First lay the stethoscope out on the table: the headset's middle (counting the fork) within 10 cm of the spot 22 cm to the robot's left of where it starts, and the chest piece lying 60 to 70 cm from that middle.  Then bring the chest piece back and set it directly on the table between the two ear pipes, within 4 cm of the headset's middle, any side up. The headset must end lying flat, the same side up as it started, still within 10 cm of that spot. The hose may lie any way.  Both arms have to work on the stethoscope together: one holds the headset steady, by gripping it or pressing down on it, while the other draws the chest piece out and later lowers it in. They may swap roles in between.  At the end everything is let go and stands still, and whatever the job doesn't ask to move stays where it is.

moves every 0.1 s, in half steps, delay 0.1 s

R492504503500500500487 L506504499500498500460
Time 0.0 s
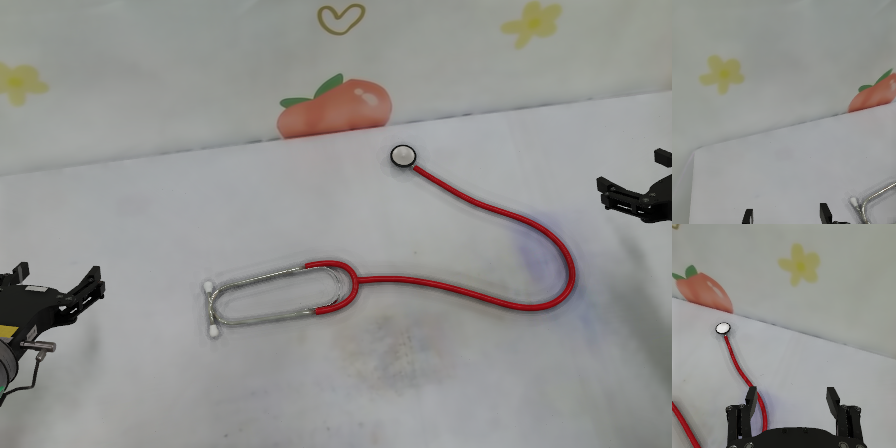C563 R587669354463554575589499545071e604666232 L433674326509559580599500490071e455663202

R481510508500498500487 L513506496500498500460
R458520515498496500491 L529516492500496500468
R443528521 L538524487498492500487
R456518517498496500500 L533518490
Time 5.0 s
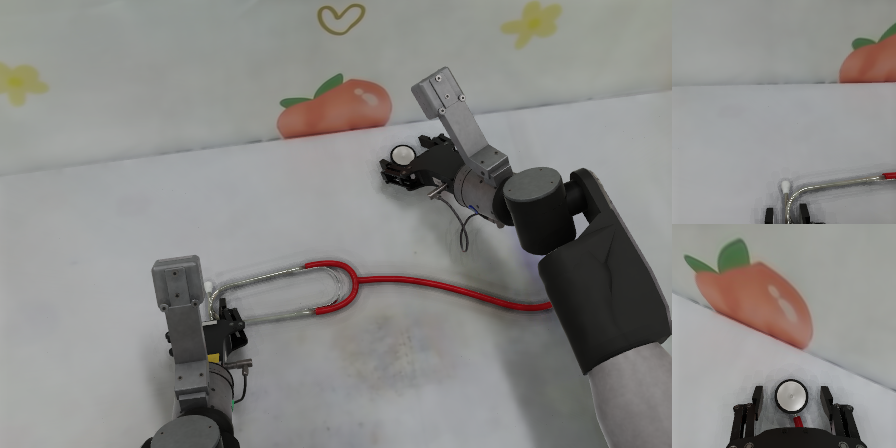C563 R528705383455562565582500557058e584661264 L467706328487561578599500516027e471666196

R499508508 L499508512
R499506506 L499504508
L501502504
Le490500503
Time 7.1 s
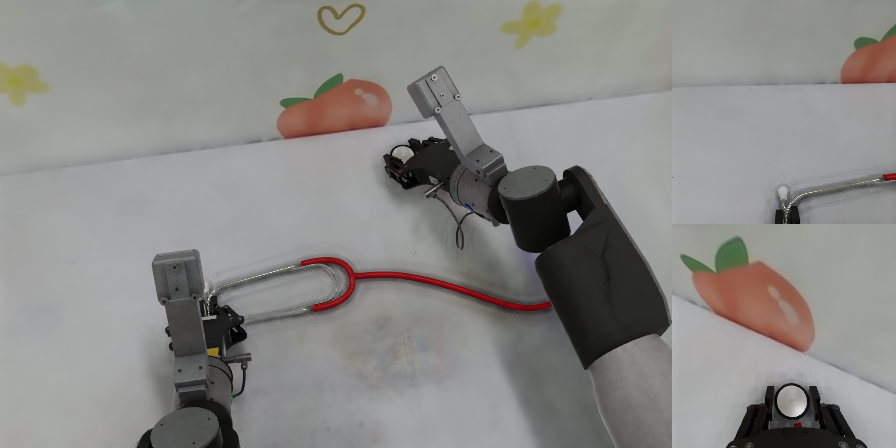C563 R528706384455562565582500557035e586660266 L466707330488561578599500516007e468666198

Re513496506 L443488475
Re515496506 L431494469498494500493
R506500501 L428498467500494502493
L435500470500494502493
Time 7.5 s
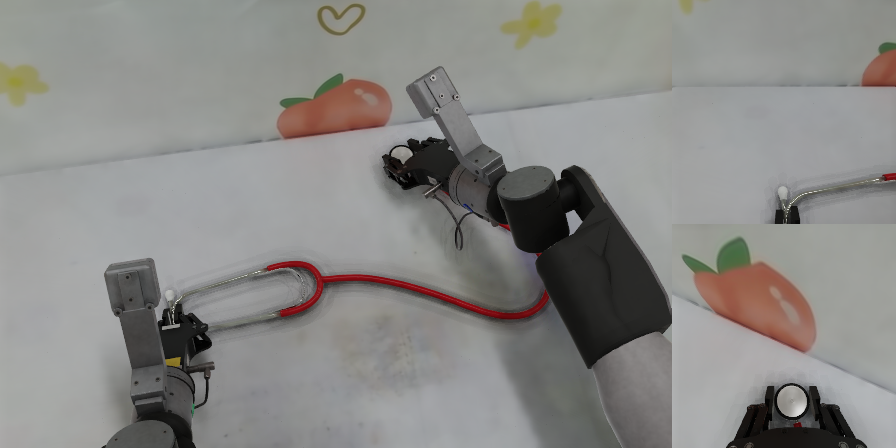C563 R528706384455562565582500557035e587660266 L455705326485561578598500519007e465664194

L433502470
L431498469500494500493
L429500469500494500493
L433500470500494500493
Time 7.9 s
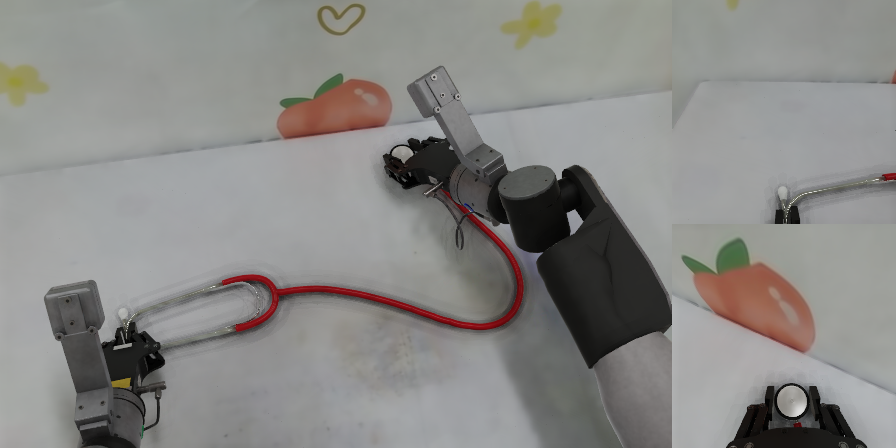C563 R528706384455562565582500557035e587660266 L442705320482561577597500523007e460661189

L429500469
L435502470498494500493
Re511496505 L437506472498494500493
Re513496506 L439512472500496500493
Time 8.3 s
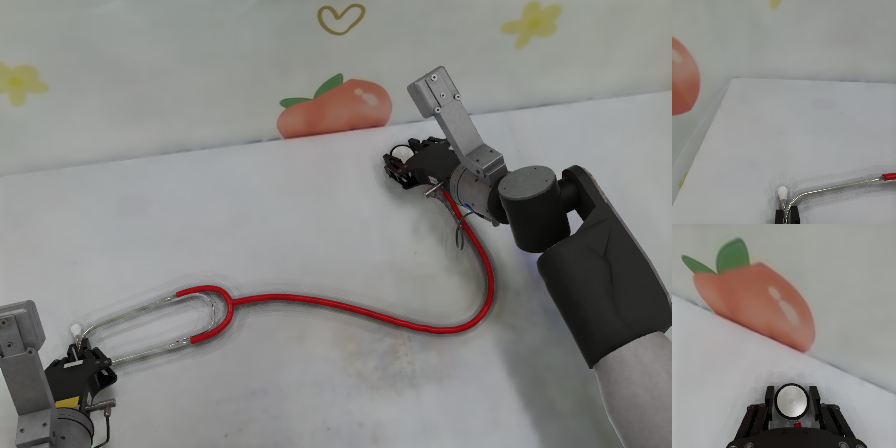C563 R528706384455562565582500557035e588660266 L429705315480561576597500526007e457659185

R502498502 L452516478
R500496502 L472520482
R502488500 L493516493
R506480499500504502490 L497512496e508504501
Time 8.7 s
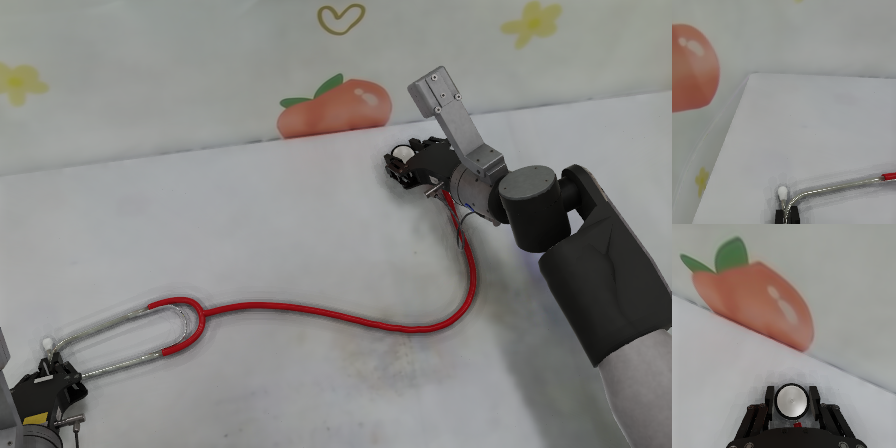C563 R528705384456562565582500557035e589659266 L422707312479561576596500527007e454657183

R523476497500512502490 L500506498
R537480493500520500490 L502504498
R552490486500528500490
R562498484500534502490
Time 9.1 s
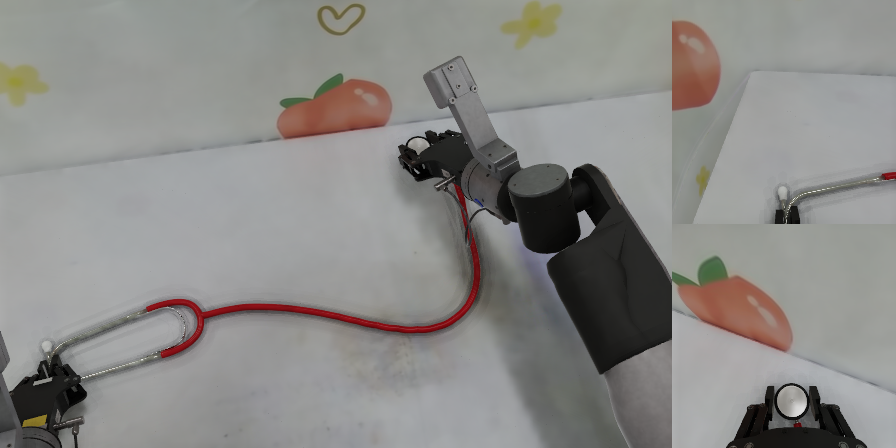C563 R534700384463561570588499548035e589661263 L421708311478561576596500527007e455658183

R569506480498538504490
R567506478498538504490
R565506478498538502490e487514460
R567506480498538502490e488510466
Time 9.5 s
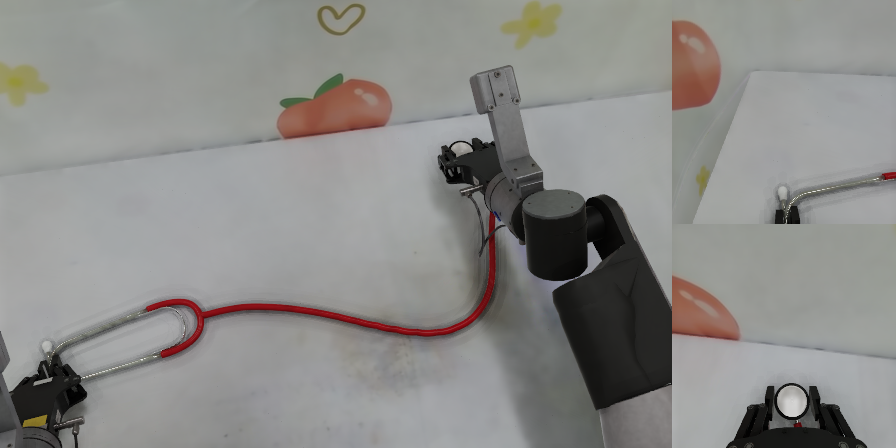C563 R549700381483561577598499522035e585665254 L421708311478561576596500527007e455658183

R569504482500536500490
R567504482500536502490
R567504482500538502490
R567502482500538502490
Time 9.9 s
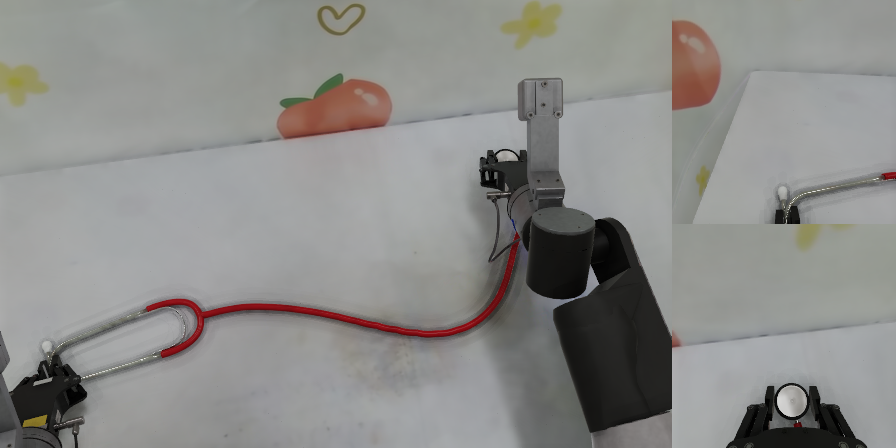C563 R564700378505561579600499495035e581666248 L421708311478561576596500527007e455658183

R565504482500538502490e497500496
R566504484500538502490e506500503
R568502486498536500490
R562502488498534502490
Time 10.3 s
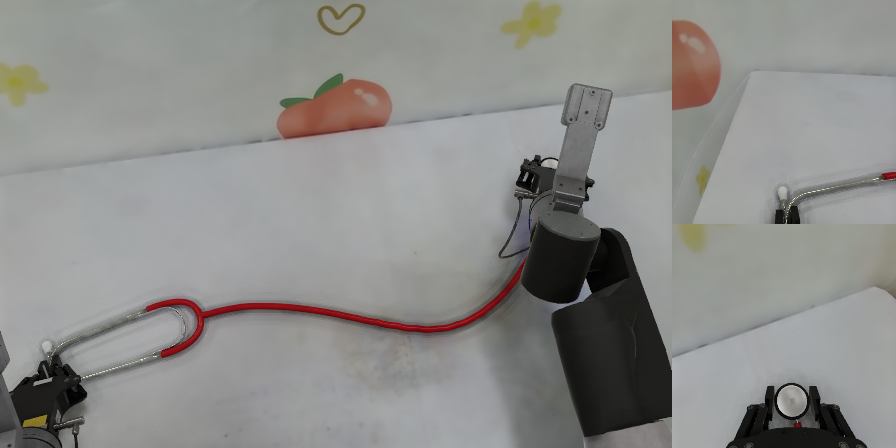C563 R580701375526561575594499467035e577667247 L421708311478561576596500527007e455658183

R535500492500522502490
R527504495500518502490e521500511
R529506494500518502490e531500514
R532502498500514498490
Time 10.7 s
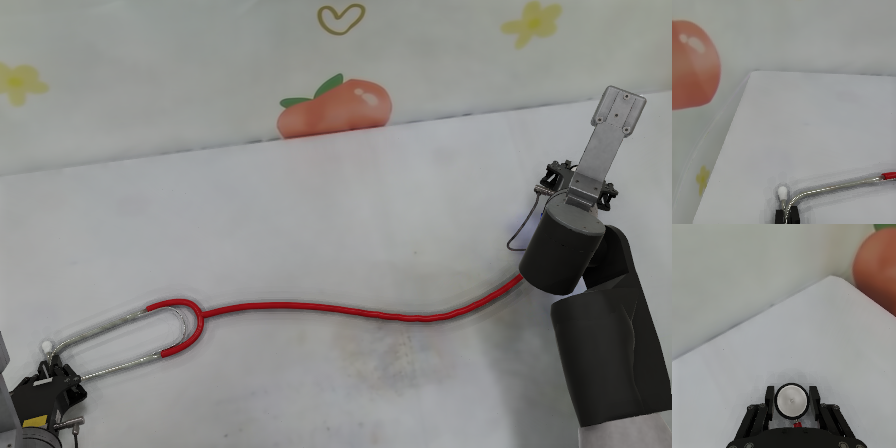C563 R588701373538562568587501451035e576666248 L421708311478561576596500527007e455658183

R520504498500510498490
R512510498500508500490
R508512497500506500490e531500510
R508512497500506500490e541500511
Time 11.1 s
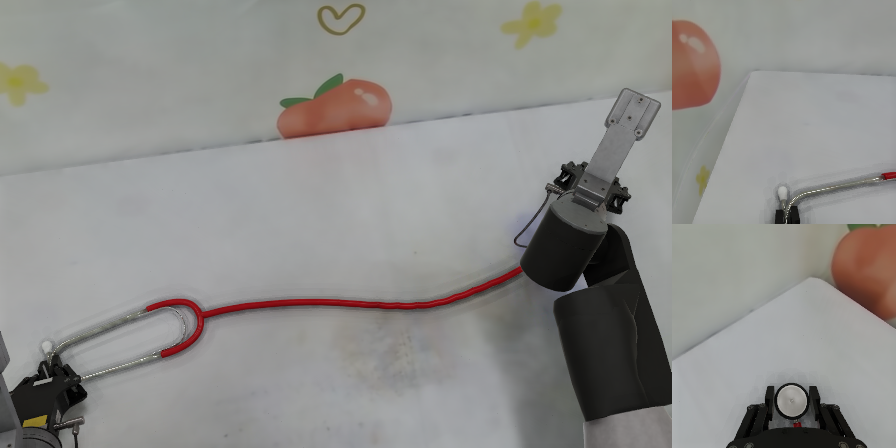C563 R593703372544562566583501444035e578666250 L421708311478561576596500527007e455658183

R512508501
R506506501498502500490
R500510500
R498512500e523498507
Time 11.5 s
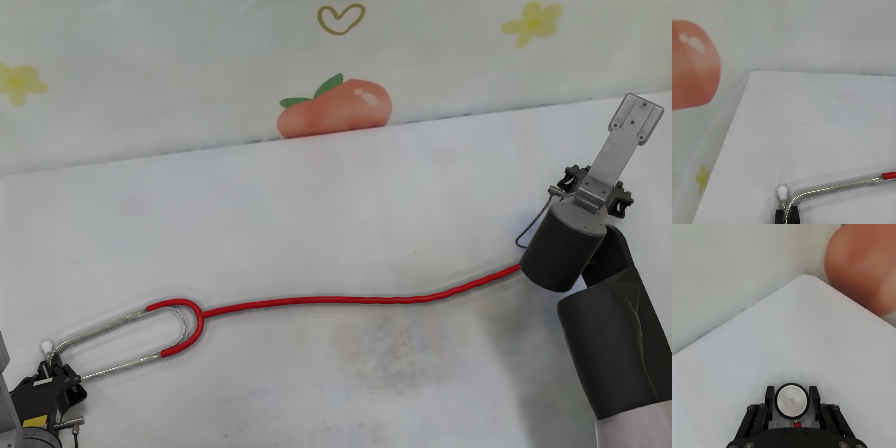C563 R595704372546561565582500442035e582666251 L421708311478561576596500527007e455658183

R498512500e529498508
hold
hold
hold
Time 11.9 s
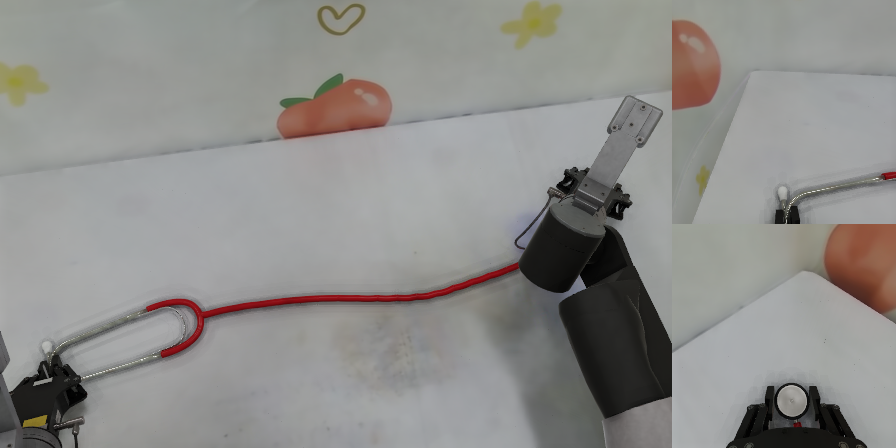C563 R595706372546562564581500442035e585666252 L421708311478561576596500527007e455658183

hold
hold
hold
hold
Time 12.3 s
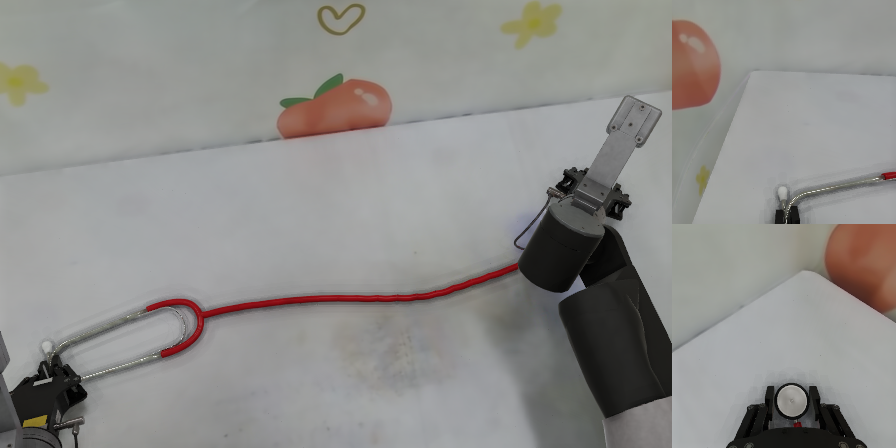C563 R594706372546562564581500442035e586666252 L421708311478561576596500527007e455658183

R500500500500500500514
R500500500500500500511
R500500498500500500510
hold
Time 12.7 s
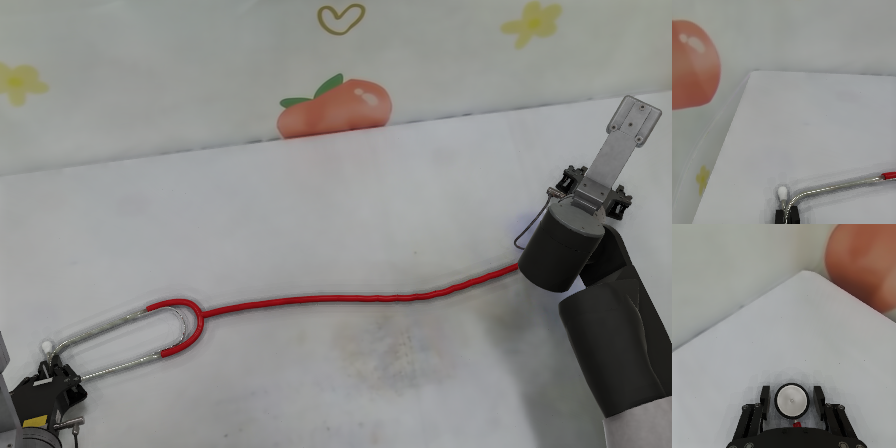C563 R595706372546562564581500442044e586666252 L421708311478561576596500527007e455658183

hold
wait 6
R500500500500500500460
R500500500500500500460
R500500500500500500466
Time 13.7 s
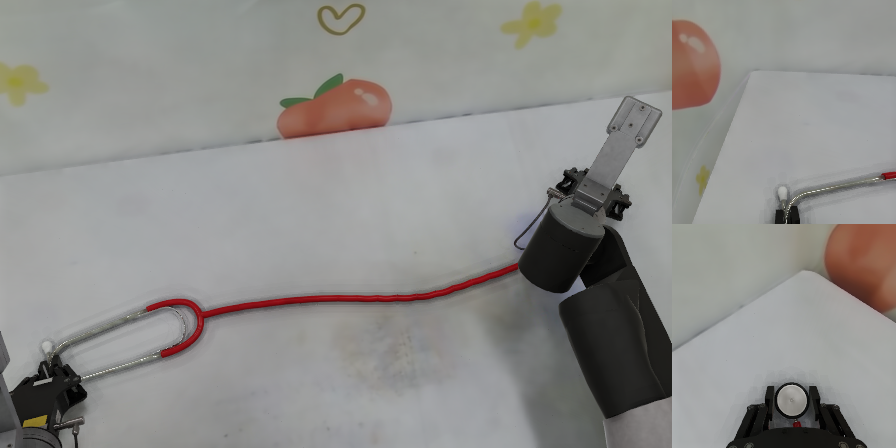C563 R595706372546562564581500442035e586666252 L421708311478561576596500527007e455658183

R500500500500500500466
R500500500500500500466
R500498500
R500498500
R494488501500498500490
R490480501500496500490
R470474500502488500490e517502494
R452474496502480500490e523502491
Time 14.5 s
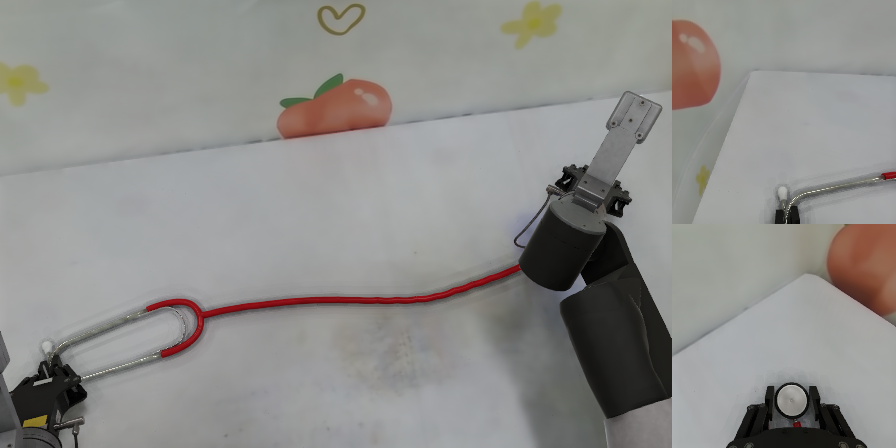C563 R593703372544562565583500444035e586666252 L421708311478561576596500527007e455658183

R438480494500474498490
R428486495500470500490
R444494495500476500490
R446494495500476500490
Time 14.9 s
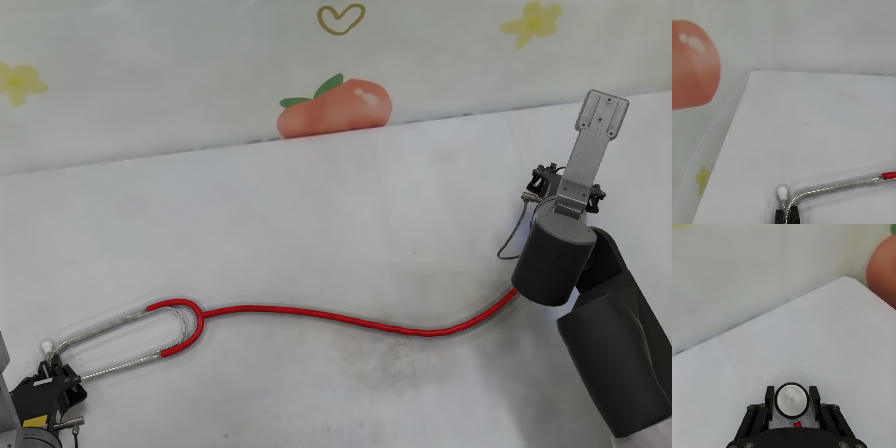C563 R581700371532562572591500459035e590666250 L421708311478561576596500527007e455658183

R434494494500472500490
R442494495500476500490
R442494493500476500490
R435494492500472500490
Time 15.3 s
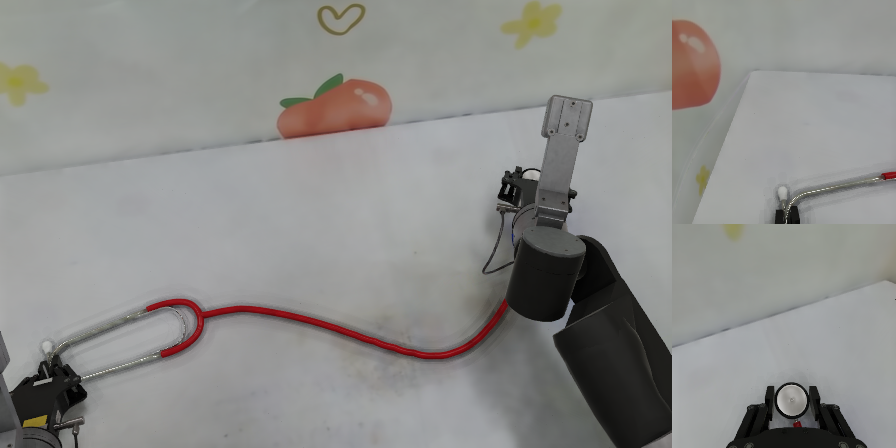C563 R569699370519562576597500476035e593666248 L421708311478561576596500527007e455658183

R445494491502476500490
R445494491502476500490
R435494488500470500490
R445494491500476500490
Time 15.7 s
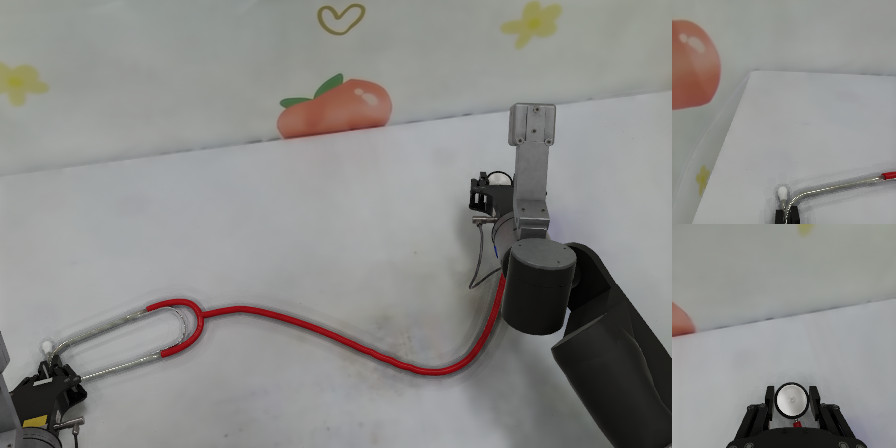C563 R557698368504562579600500494035e596666248 L421708311478561576596500527007e455658183

R447492491500476498490
R433492488500472500490
R445490491502476500490
R447492489502476500490
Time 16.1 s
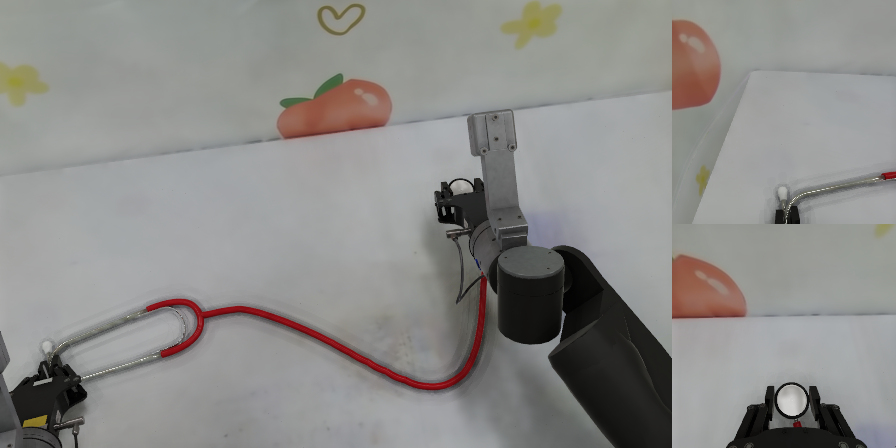C563 R545697365490562578599500512035e599665250 L421708311478561576596500527007e455658183

R437492486502472500490
R447492487502476498490
R447492485502476498490
R438492482500472500490
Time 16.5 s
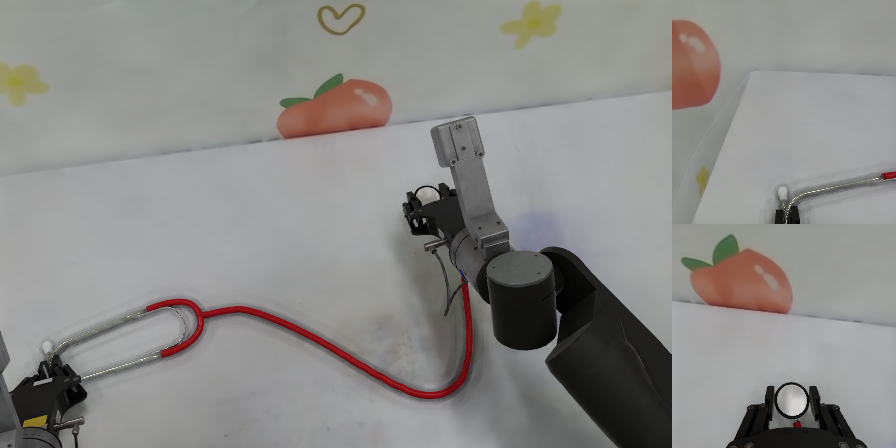C563 R533697362476562575596500530035e601664252 L421708311478561576596500527007e455658183

R447492485500476500490
R449490486502476500490e500496514
R438494478502472498490e500494514
R448496479500478500490
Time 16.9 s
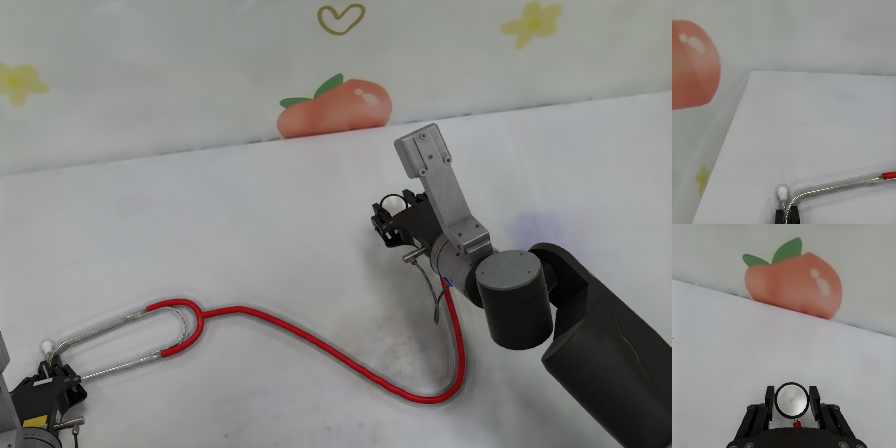C563 R522696358463562569588500547035e603662255 L421708311478561576596500527007e455658183

R448494479500476500490
R443496475502472498490
R450496480502476498490
R450496478500476500490
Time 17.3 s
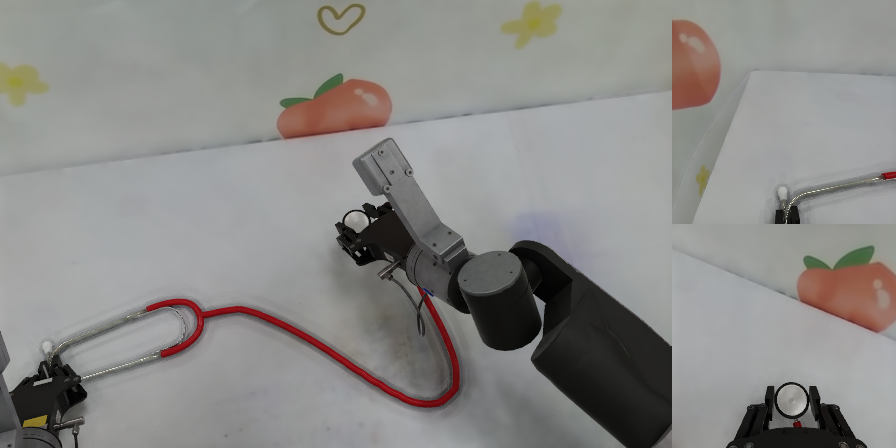C563 R510696352451562561578500562035e603660259 L421708311478561576596500527007e455658183

R443494473502472500490
R450494478502478500490
R453496476502478498490
R443496469502472498490
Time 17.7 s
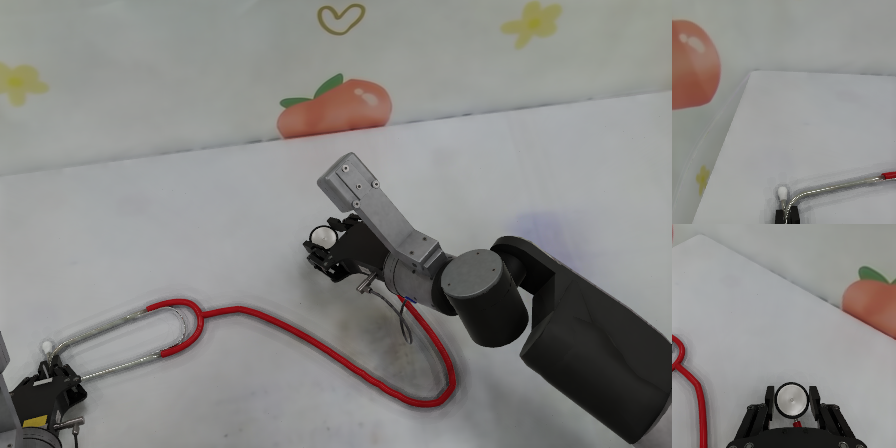C563 R500696347441562552567501574035e603658264 L421708311478561576596500527007e455658183

R449494472502476500490
R451494474502476500490e482494518
R442496467500472500490e477494521
R447496469500476500490
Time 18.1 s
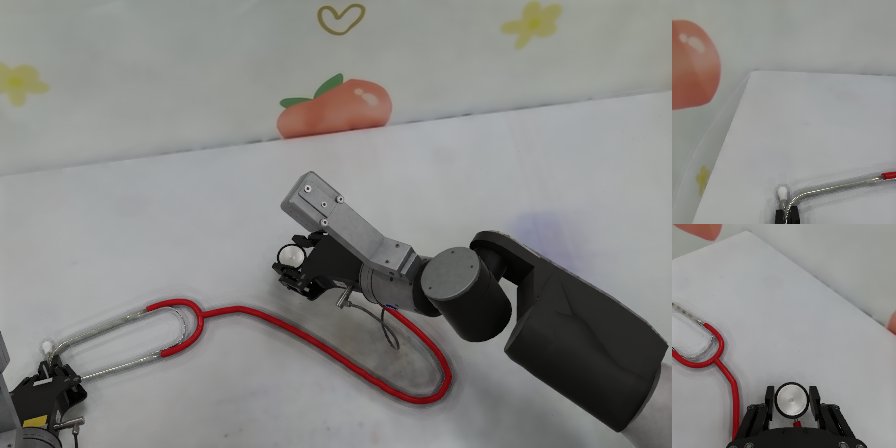C563 R490696340433562540552500586035e601656268 L421708311478561576596500527007e455658183

R449494470502476500490
R442496463502472500490
R448496467502476500490
R449494470502476500490
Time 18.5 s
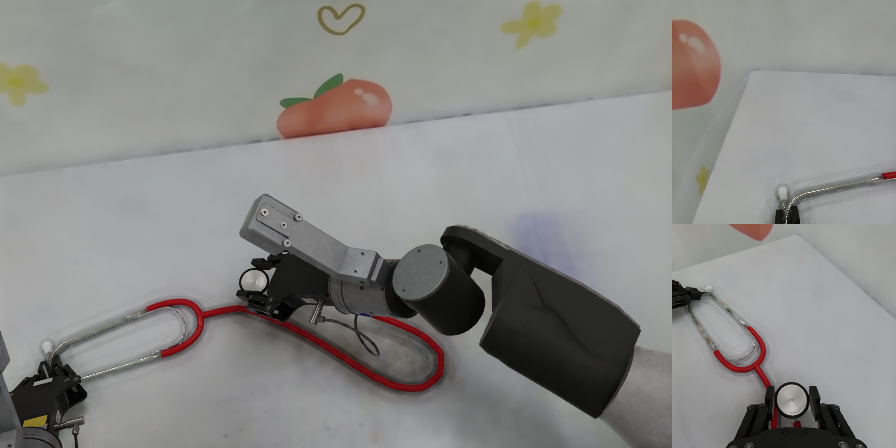C563 R479696332426562527535501594035e597654273 L421708311478561576596500527007e455658183

R448496467500476500490
R449494470502478500490
R470494482502486500490
R478496485502488500490
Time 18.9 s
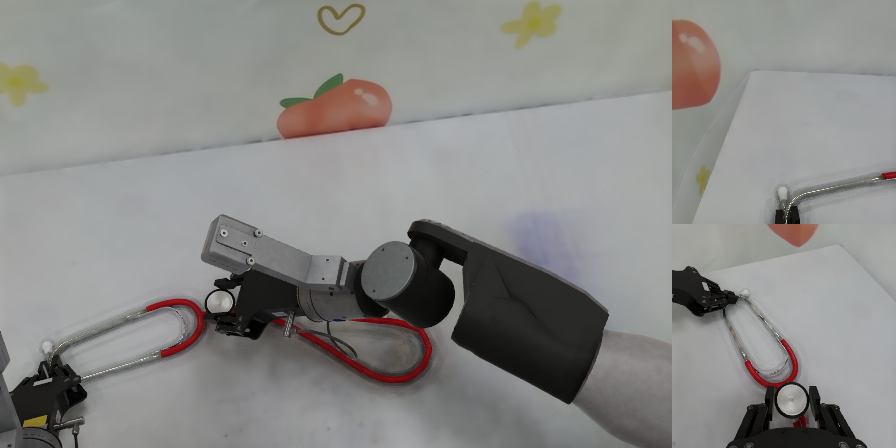C563 R470696325423562516521501598035e592652277 L421708311478561576596500527007e455658183

R476498485502488500490
R474496485500488500490
R477496487500490500490
R481496492502492500490
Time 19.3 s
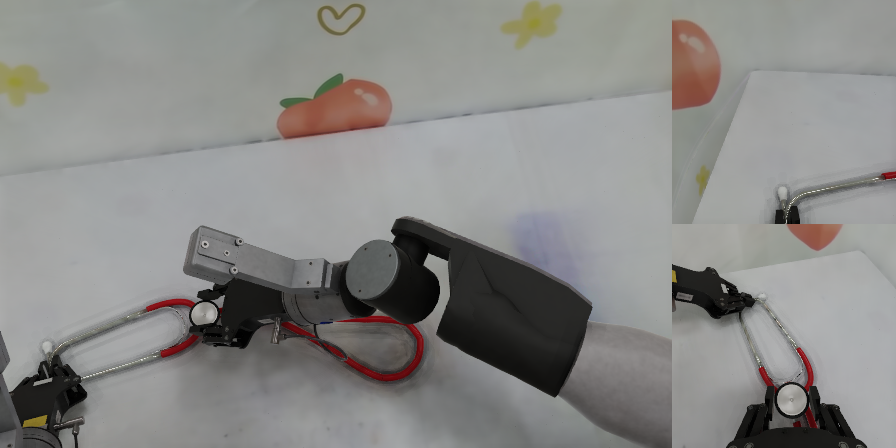C563 R466696322422562510513501599035e590650279 L421708311478561576596500527007e455658183

R485498492502494500490
R487496494500494500490
R487496492
R487496494502494500490
